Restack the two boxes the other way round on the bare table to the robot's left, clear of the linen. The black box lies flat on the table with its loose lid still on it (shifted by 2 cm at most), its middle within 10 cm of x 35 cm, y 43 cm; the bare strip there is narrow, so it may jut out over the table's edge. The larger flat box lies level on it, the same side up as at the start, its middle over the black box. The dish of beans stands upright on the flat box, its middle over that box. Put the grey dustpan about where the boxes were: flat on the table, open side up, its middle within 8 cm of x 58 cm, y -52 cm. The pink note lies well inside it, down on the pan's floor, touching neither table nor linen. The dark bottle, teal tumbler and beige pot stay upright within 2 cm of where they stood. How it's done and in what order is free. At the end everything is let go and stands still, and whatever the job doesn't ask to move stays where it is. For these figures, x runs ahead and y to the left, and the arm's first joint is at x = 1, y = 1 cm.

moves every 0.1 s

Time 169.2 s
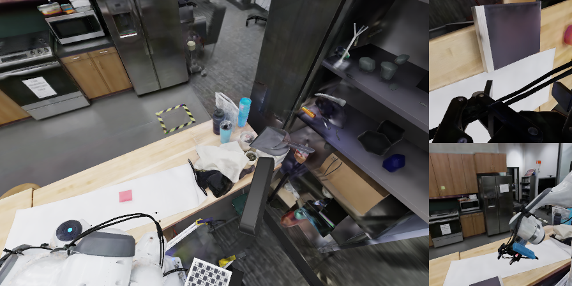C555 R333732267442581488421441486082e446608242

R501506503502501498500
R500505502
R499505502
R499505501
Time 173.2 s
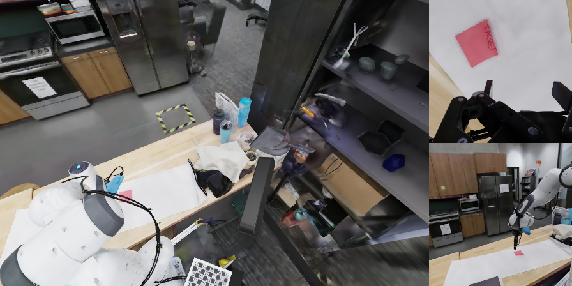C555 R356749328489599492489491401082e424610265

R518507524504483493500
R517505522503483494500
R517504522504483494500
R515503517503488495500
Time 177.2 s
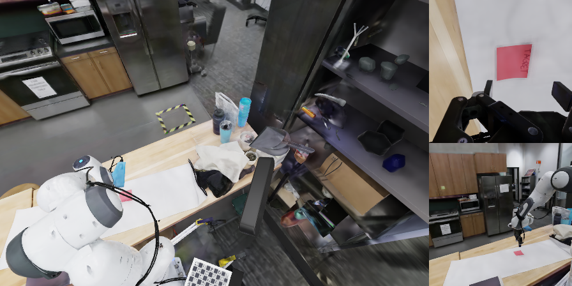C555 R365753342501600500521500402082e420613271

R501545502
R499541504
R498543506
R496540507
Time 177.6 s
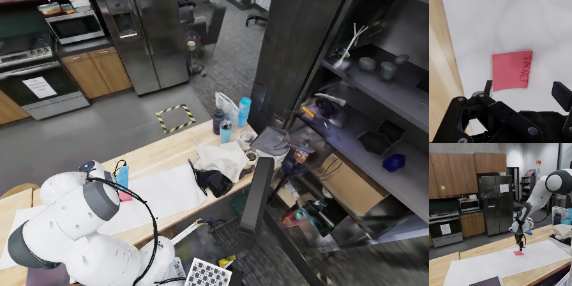C555 R366763341502600499521499402082e415616276

R495537507
R495534508
R495527508
R494523509
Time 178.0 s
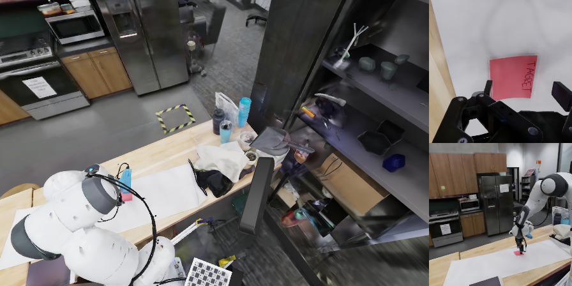C555 R367770340502600499521499402082e411619280

R494520509
R493519510
R493516510
R493516510
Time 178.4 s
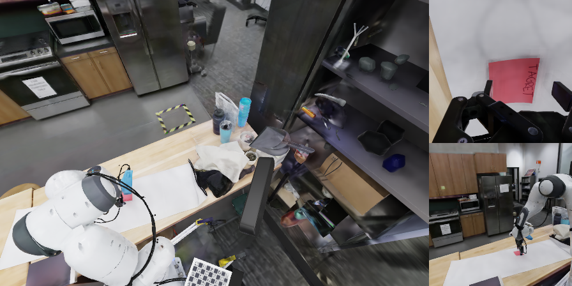C555 R367773340502600499521499402082e410620281

R492517510
R492518510
R493518510
R493515510
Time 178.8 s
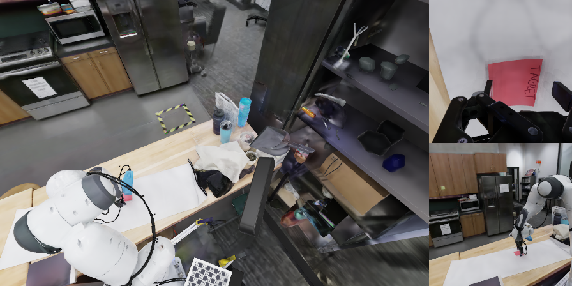C555 R367776340502600499521499402082e408621283

R493512510
R493510510
R493509509
R493508509501500502478
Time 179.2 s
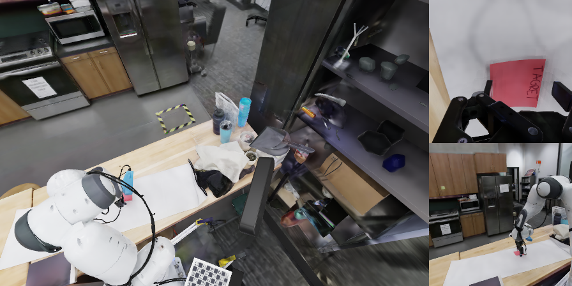C555 R366777341501600499521499402081e407622284

R495508508501500502478
R497507506500500501481
R498504503500500500490
R500505499
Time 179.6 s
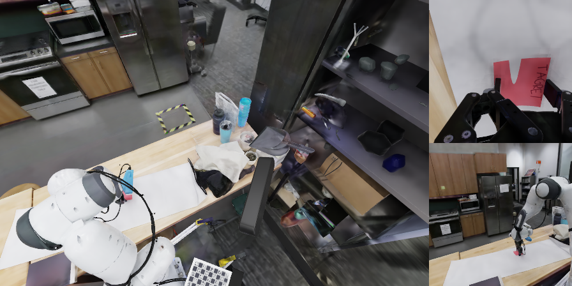C555 R365777343499600501521501402060e407623285

R501506497
R501505497
R501505497
R501505497
R501505497
R502505497
R502505497
R501505497
R502505497
R502505497
R502504497
R502504497
R502504497
R502505497
R502505497
R502505497
R502504497
R502504497
R502504497
R502505497
R502498497499500499522
R501491498499500499522
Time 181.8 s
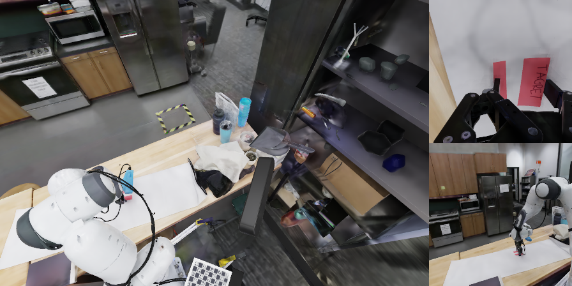C555 R365778343499600500521501402067e407623285

R501485500499500499520
R500478503500500499511
R501478503
R502480501
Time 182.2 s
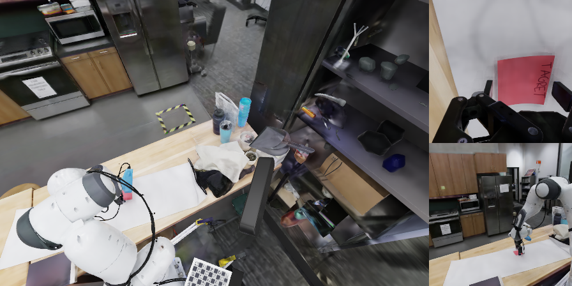C555 R364776345499600501521501402082e407623285

R504482498
R505484496
R505485496
R505485496
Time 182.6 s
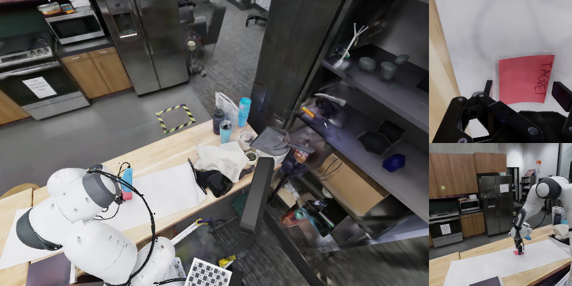C555 R364775345499600500520500402082e407623284

R504486496
R503490496
R502495495
R503499495
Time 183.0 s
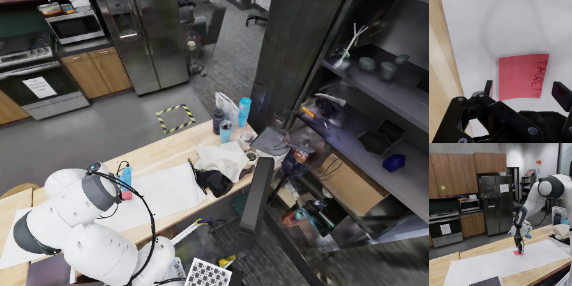C555 R364772345500600500522500402082e409621282

R502502497
R501503499
R500502501
R499502502
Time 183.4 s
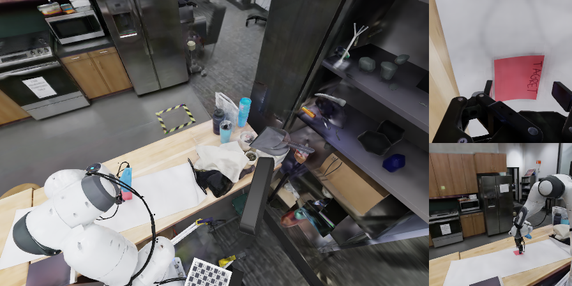C555 R365772343501600500521500402082e409620282

R499501502
R499501502
R499501502
R499501502
R499501502
R499501502
R499501502
R499502502
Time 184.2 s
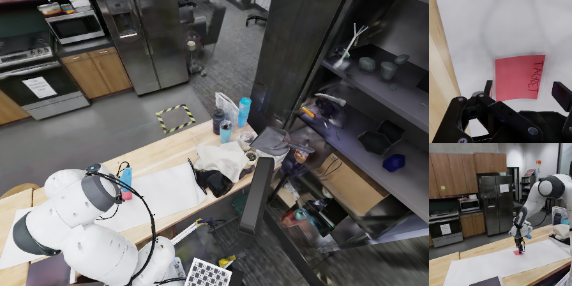C555 R365772344500600500521500402082e409621282

R499502501
R500502501
R500502501
R499507502
R499511503
R498512503
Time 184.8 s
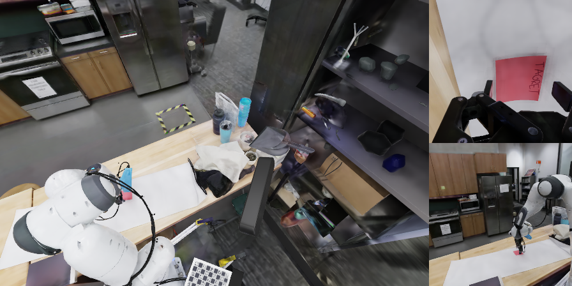C555 R365773344500600501521501402082e408621282

R498512503
R497511503
R496510504499501501500
R496510504
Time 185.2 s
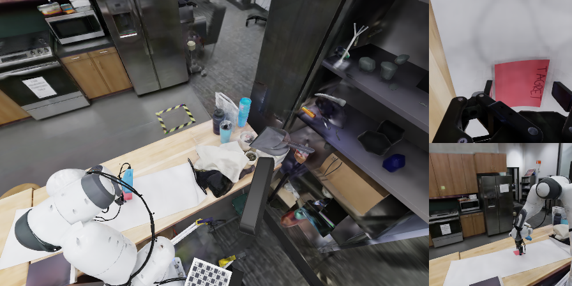C555 R366776344501600501521501402082e407623284

R495510503
R495510503
R495507503
R495504503
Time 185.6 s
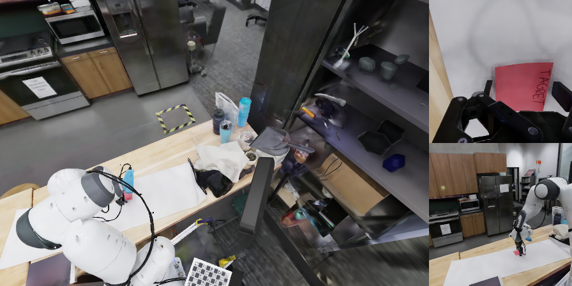C555 R366779344502600501521501402082e406624285

R494502502
R494501502
R496501502
R498501501
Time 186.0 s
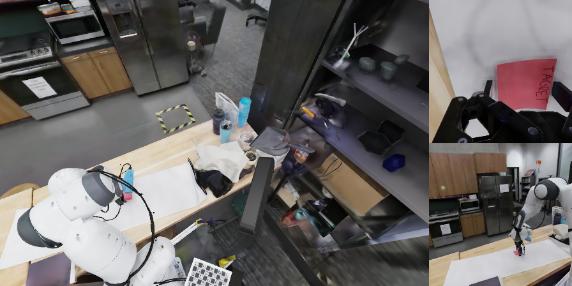C555 R365779345500600501519501402082e405625286

hold
hold
hold
hold
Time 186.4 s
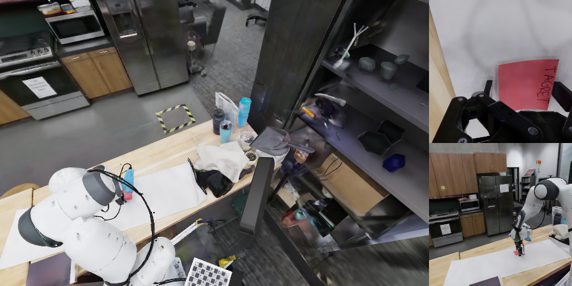C555 R365779345500600500520500402082e405625286

hold
R500499499500499500478
R500499499500500500478
R500499499500500500480
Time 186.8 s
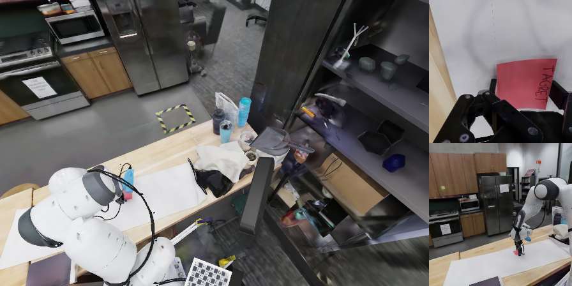C555 R364779345499600500520500402071e406625286

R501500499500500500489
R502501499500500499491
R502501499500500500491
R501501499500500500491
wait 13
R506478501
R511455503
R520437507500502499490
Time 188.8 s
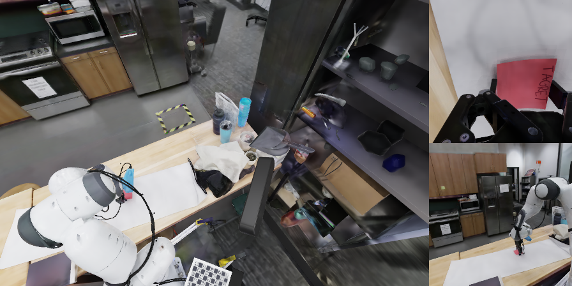C555 R366776346500600500520500402070e407623285

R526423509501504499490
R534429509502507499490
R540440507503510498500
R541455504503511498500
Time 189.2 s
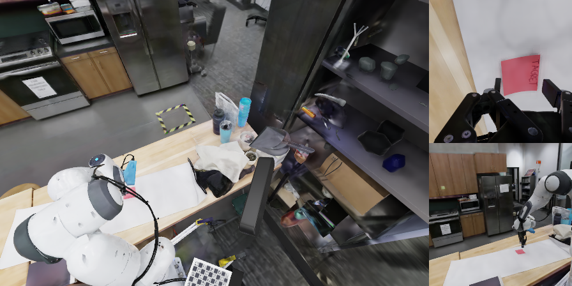C555 R374760350500600502514502401060e417615277

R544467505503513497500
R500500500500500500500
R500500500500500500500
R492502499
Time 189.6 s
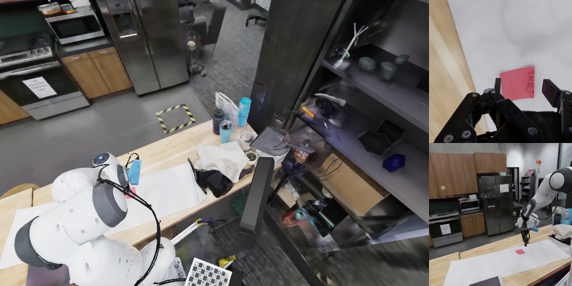C555 R380757350500600502510502401060e421613274

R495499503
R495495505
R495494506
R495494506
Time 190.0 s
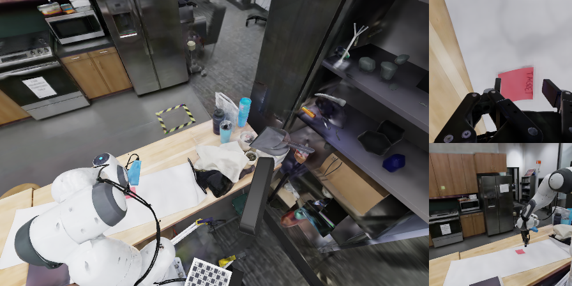C555 R380758350501600501511501401060e421614275

R486504504501497501522
R479513502501495501522
R479515501500495501520
R478520501499494500511
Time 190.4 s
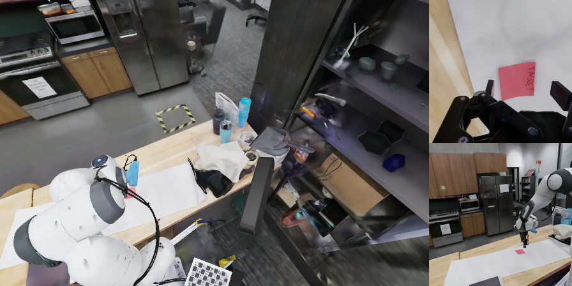C555 R376760349499600502514502401081e419615276

R480521502499494500500
R482520504500495500500
R484517504500496500500
R487515504500497500500
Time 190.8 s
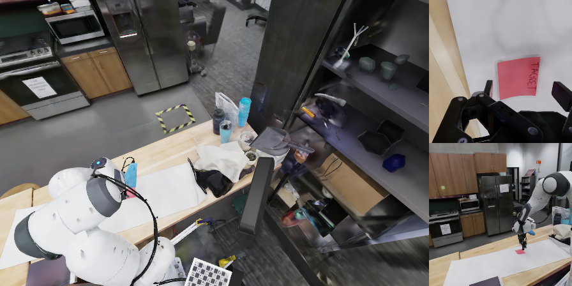C555 R372766348499600501519501402082e414617279

R489512505
R491510505
R492510505
R492510504
